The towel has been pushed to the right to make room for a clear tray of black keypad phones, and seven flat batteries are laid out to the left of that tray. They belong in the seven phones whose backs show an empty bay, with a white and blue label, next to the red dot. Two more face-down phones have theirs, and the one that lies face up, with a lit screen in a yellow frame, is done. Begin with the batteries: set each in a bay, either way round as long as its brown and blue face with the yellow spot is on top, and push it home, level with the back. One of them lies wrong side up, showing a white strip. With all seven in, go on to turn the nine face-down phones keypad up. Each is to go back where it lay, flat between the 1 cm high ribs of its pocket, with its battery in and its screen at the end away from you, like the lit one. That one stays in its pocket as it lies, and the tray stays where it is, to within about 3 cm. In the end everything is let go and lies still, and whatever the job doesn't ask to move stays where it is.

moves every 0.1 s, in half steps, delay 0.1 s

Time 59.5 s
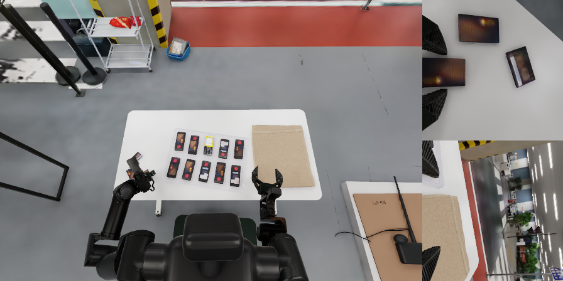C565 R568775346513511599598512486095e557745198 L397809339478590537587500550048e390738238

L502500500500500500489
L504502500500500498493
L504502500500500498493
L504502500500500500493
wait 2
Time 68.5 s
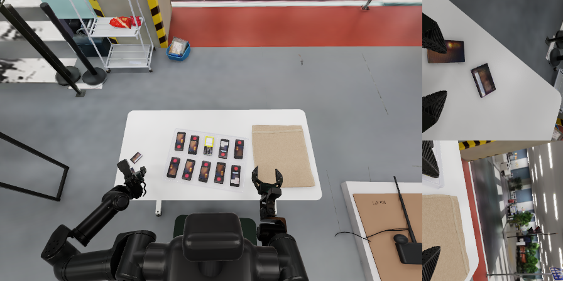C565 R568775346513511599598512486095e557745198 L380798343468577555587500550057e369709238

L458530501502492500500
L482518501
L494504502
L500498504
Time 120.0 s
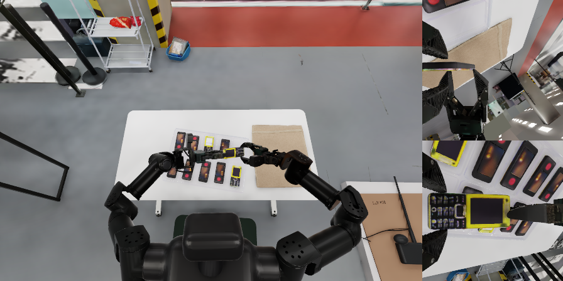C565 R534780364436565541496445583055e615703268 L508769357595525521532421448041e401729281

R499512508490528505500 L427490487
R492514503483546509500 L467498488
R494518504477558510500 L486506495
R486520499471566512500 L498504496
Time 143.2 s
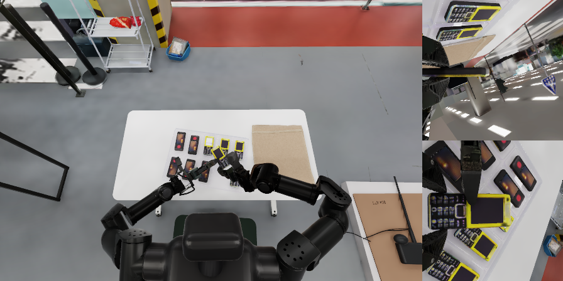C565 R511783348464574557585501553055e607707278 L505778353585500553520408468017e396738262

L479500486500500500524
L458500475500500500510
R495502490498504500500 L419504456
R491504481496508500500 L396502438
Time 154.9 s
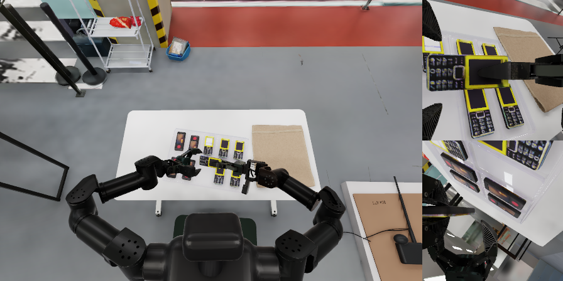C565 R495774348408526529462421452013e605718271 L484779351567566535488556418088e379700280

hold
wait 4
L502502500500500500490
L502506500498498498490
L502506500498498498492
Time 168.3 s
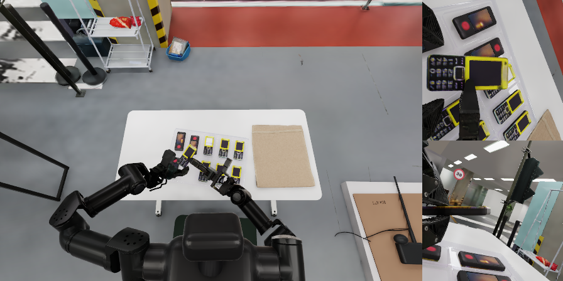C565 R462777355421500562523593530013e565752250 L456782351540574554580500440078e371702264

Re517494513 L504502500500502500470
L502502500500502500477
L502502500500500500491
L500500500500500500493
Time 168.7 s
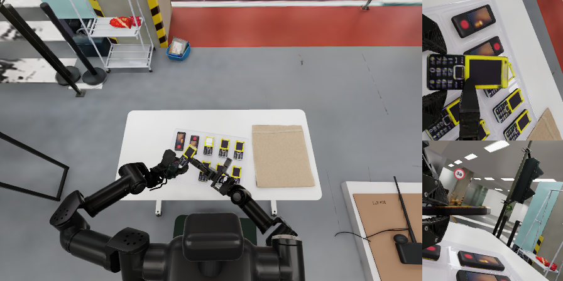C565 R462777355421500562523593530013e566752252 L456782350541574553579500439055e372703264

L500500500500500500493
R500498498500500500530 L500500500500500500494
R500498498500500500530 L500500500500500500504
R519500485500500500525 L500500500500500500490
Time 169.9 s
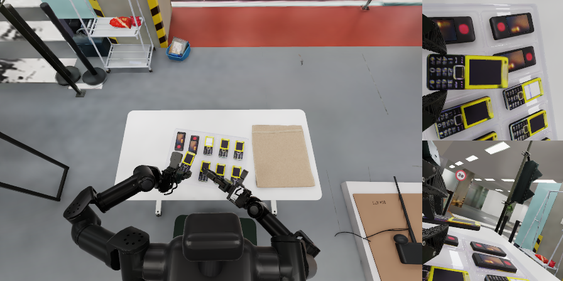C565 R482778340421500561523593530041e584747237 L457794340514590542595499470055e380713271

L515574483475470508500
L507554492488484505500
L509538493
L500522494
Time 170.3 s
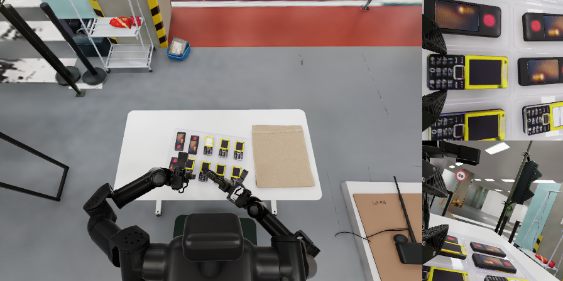C565 R482778340421499561523593530041e584747237 L458806339506594534598500482055e387721276

L502510496
L504504498500500498514
L502502498500500498509
L500502496498500500506
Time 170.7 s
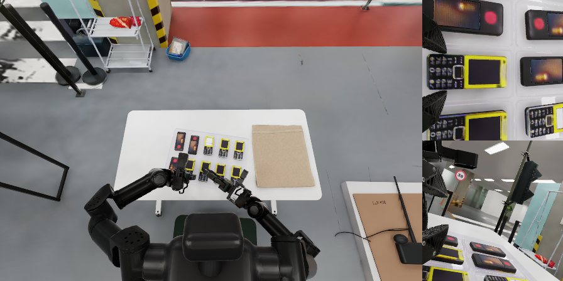C565 R482778340421500561523593530041e584747237 L459807339506594534598500483062e388722275

L500502496
hold
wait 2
R516492499 L502480502
R530482500 L502460504
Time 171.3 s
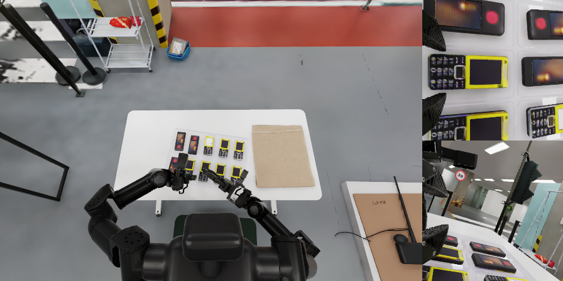C565 R483777340421499562522593530041e587745238 L459806337506594533598500483063e388721277

R559468512503488488500 L507434547502498500500
R579456522506476478500 L510420579
R582452564512466467500 L521442626504496498500
R560462583513458461500 L523476648504496498500
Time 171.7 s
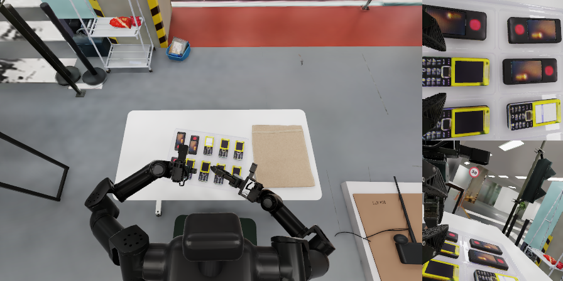C565 R496772343412510547530589536041e597737246 L461794351506594533599500484063e394718284

R538472581513466465500 L524506640502494500500
R517486563510472471500 L523520628
R502500526503482486500 L514532579
R501496514 L507534543
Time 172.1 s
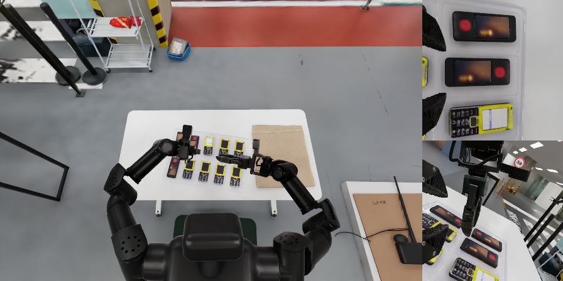C565 R501767356408525530537579549041e600729265 L465798376505594534599499486063e407716297

R498508498 L501524512
R498502498 L500506502
hold
hold
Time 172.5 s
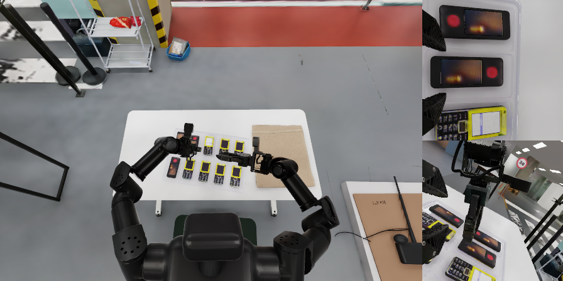C565 R501768355408525530537579548041e599728267 L465801377505594534599500486063e412716299

hold
L500510500
L500520500
L502528498
L502532496
L500524494
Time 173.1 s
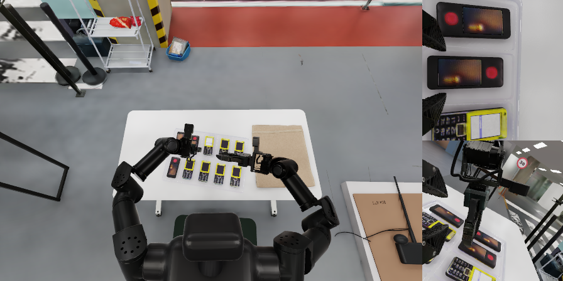C565 R501768355408525530537579548041e599728267 L465805378505594534599500486063e413717299

L500516496
L500508498
L500506498
L500504498500498500485
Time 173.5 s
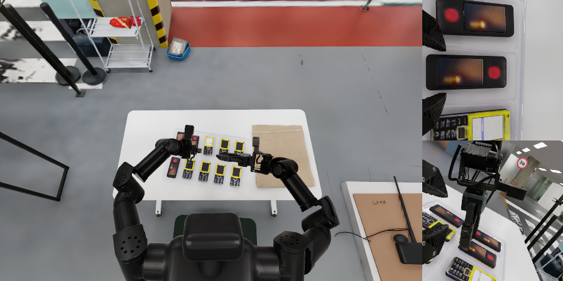C565 R501768355408525529537579548041e599728267 L465807378505594534599500486063e413718299

L500502498500498500485
L502502496500500500488
L502502494500500500493
L502502496500500500493
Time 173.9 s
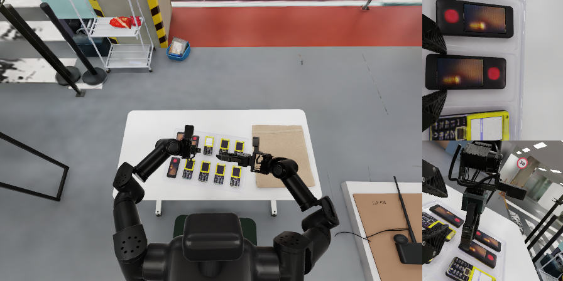C565 R501768355408525529537579548041e599728267 L465807378504594535599500487055e413718299

L500502496498500500493
hold
hold
hold
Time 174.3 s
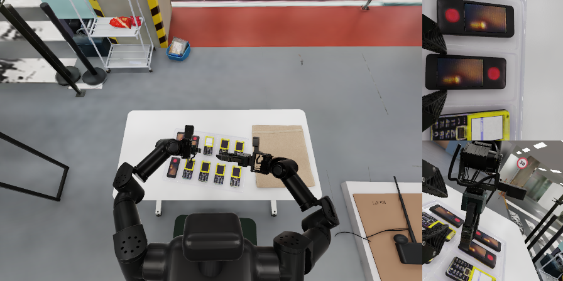C565 R501768355408525529537579548041e599728267 L465807378504594534599500487055e413718299

L500498498
L500492498
L500482500
L500472504
L499460508508510499490
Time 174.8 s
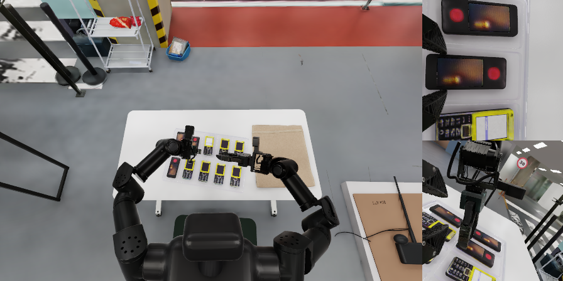C565 R501768355408525529537579548041e599728267 L465805376504595532599500487055e411717298

L501452508514520501490
L498446506522538504504
L502442500528554502500
L496436494532564504500
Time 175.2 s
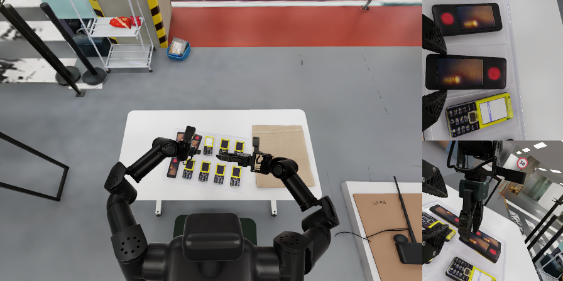C565 R501768355408525529537579548041e599728267 L466797375514589542592504460055e402713295

L497434488536572507490
L499436484540578507490
L499442480542582507504
L498454476540580507500
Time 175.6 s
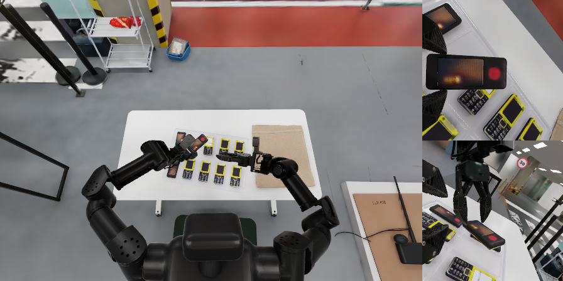C565 R501768355408525529537579548041e599728267 L468785372539577551555525420055e387705287

L496464474538578507500
R486504505 L494472477534570506490
R473506508 L489478483530562506490
R445512516 L488484495524548504504
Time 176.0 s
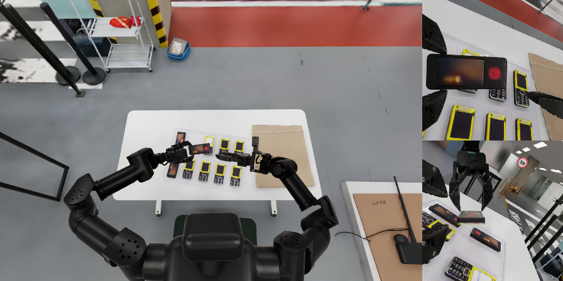C565 R499769356408525529537579548041e596729269 L469779366562567540505548412055e379700279

R426516525 L490488501520536503500
R414516524 L496490504512518503500
R418516526 L500492506504504500490
R438512520 L504490504
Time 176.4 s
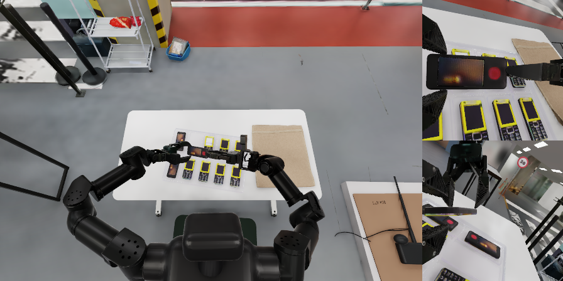C565 R483773361408525529537579548041e587733274 L467778365567565536491554416055e378700279

R459508513 L504490504502500498504
R483506509500502498466 L504492504
R494502504500502500466 L504492504
R498498502500500500474 L502492504
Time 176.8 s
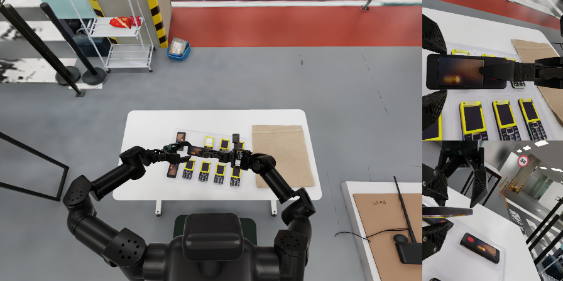C565 R478774363408526530538579548015e582734277 L467778366567565536492554417055e378699279

R498498498500500500492 L502494502502502500490
R496496498500500502495 L502496502
R498498498500500502495 L502496502500500500504
R498498498500500502495 L502496502500500500534
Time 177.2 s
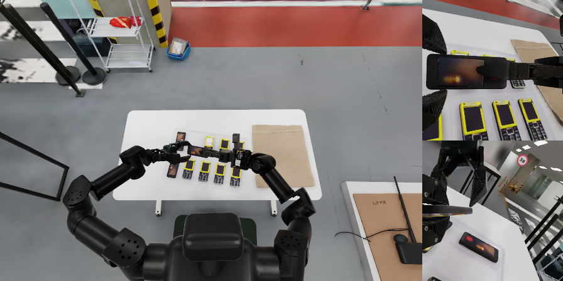C565 R478774363408526530538579548013e582734277 L467778366567565536491555417055e378699279

L502496502500500500534
R498500498514496495490 L502500500500500500526
R500498500527492492490 L500504498500500500511
R502498500557484482490 L498504496
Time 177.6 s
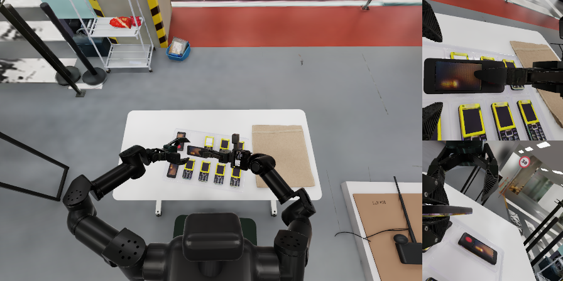C565 R477774362408525530538573556013e583734276 L468776367567564536491556417088e378699279

R502498504584476472490 L498504496
R496498496597470469490 L498504498
R498498496605470468490e503506488 L498504498
R500502494605470466490e497508492 L498504500
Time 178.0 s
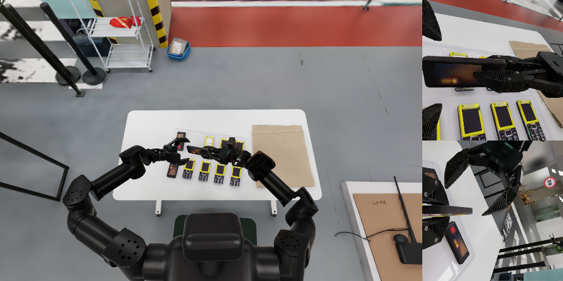C565 R478773363408525529532507594013e585733276 L468777366567565536491555417088e378699279

R500506496603470467490
R500504498605470468490
R504504502605470466490
R504502502605470466490
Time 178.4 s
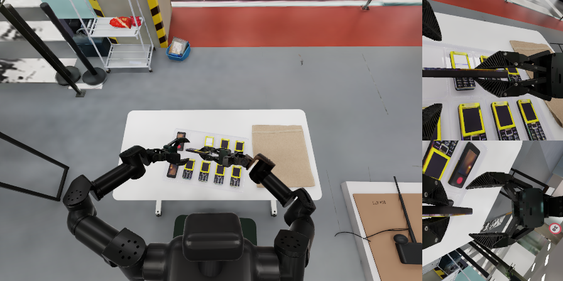C565 R477774362408526529503431572013e584732278 L468777366567565536491555417088e378699279

R504498506607470466490
R502496504601472467490
R504494502562482480490
R500492500564480481490
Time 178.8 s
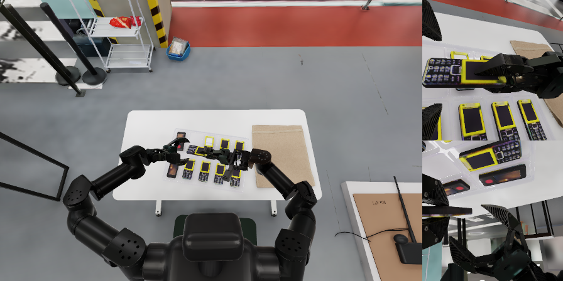C565 R477774363408526529477404514013e585728283 L468777366567565536491555417088e378699279

R502498500582476474490
R500492498582476474490e516494495
R498494498557482482490e509500493
R498494498533490492490
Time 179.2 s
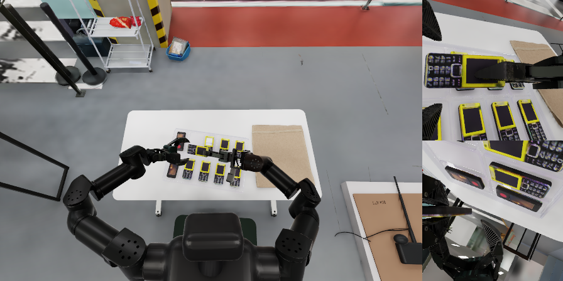C565 R477774363408527529463417458013e587726283 L468777366567565536491555417088e378699279

R502496502514496497490
hold
hold
hold
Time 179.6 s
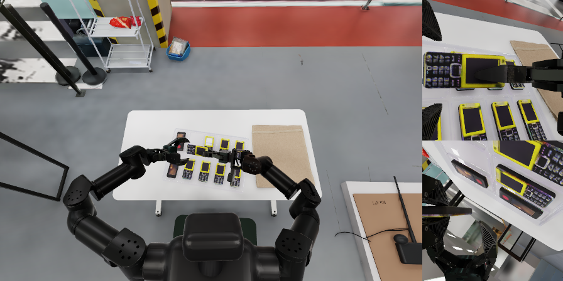C565 R477773363408526529463421452013e587726282 L468777366567565536491555417088e378699279

hold
L498500502500502502490
L493500508500504502490
L495498510502502502492
L495498508
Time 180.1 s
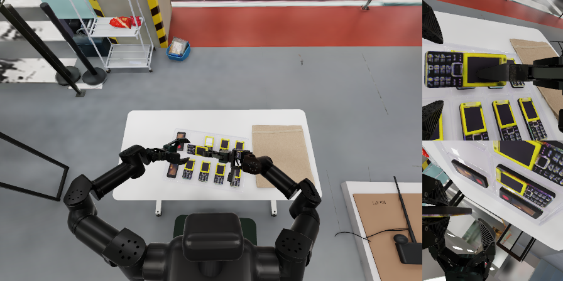C565 R477773363408526529463421452013e587726282 L467778367567566535489555417079e378699279

L500496504500502500469
L500496502500502500469
L500496504500500500476
L500496502500500500491
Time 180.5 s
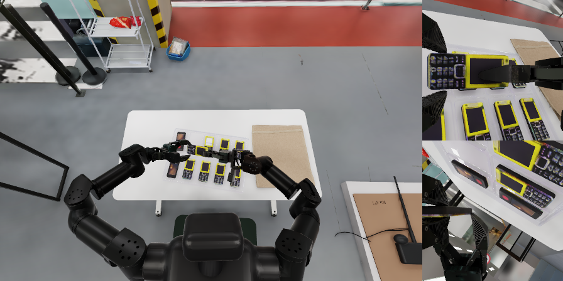C565 R478774363408526528462421452013e587726282 L467777367567566535489555417055e379699280

L500498502500500500494
L500498502500500500494
R500500500500500500530 L500498500500500500494
R500500500500500500530 L500498500500500500504
R523496492500500500525
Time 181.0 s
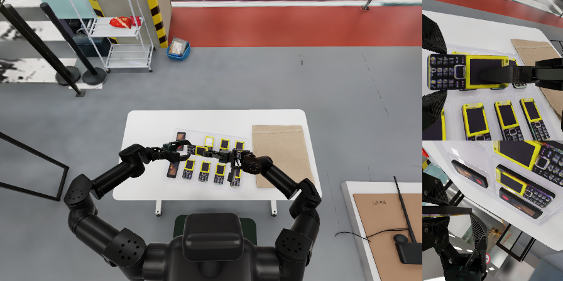C565 R477774363408526529463421452032e589725281 L467777367567566535489555417055e379699280

R545490485500500500510
R584484474 L500502504
R607476462 L501504508
R594482471 L501510514494484500500
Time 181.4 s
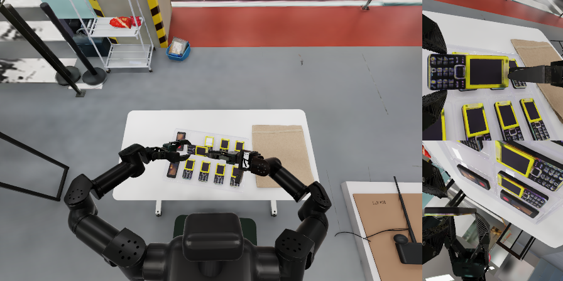C565 R494770359408526529462421452041e597722277 L467778368567566535489555417055e379700280

R562486476 L501512516486468497500
R527494484 L507516513476452494500
R508502495 L507520515470440496500
R496502496 L513524513466432494500
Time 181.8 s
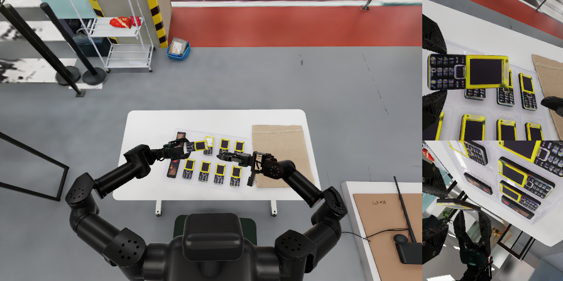C565 R502768356408526529462421452041e605718272 L464782373553571546522541411055e382701283

R496502496 L515528517464426493500
R496502496 L515538517462422493500
R498502496 L515540521462418493500
L511548517464422493490
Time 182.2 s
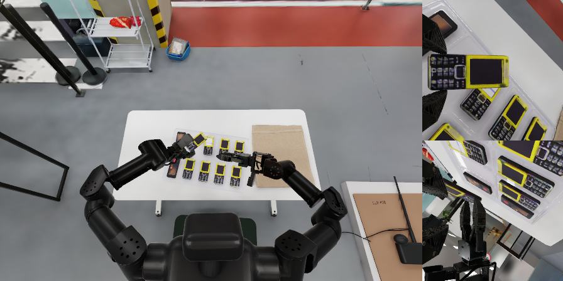C565 R502768356408526529462421452041e605718272 L465789377526583549573516433055e394708292

L511552513465424491490
L506552504469434492504
L506550502472444494500
L504544502482462497490e556530508
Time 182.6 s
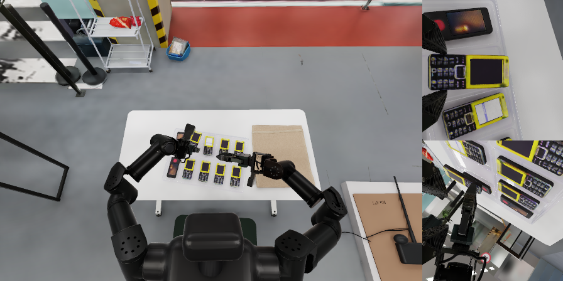C565 R502768356408526529463421452041e605718272 L465799379508592537597502474055e409716298

L506538500490480497490e538524503
L502532496494492498504
L500528498
L500520498500498500490
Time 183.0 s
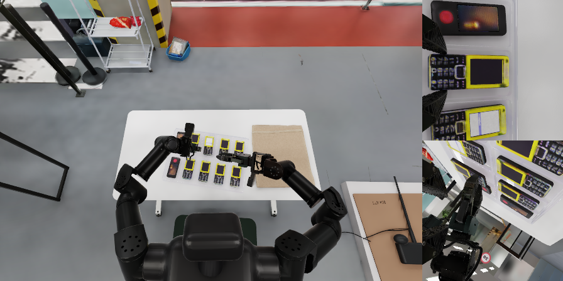C565 R502768356408526529463421452041e605718272 L466804380506594534598500483055e415720299

L500518496
L498514496498500502504
L500510496
L500504498500500500514
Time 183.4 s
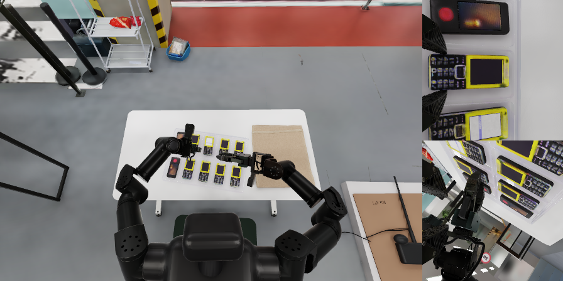C565 R502768356408526529463421452041e605718272 L466807379506594533599500483055e416720298

L500502500500500500508
L498504498500500500506
L498504498
L498504498
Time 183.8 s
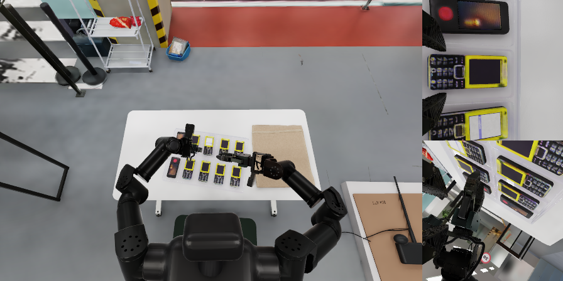C565 R502768356408526529463421452041e605719271 L466807379506594534599500483063e416720298

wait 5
R486506499500508506500 L498482500
R474510498497516514500 L496464500
R445526486492522522500 L467442512
R427534485492530527500 L436430521502498500500
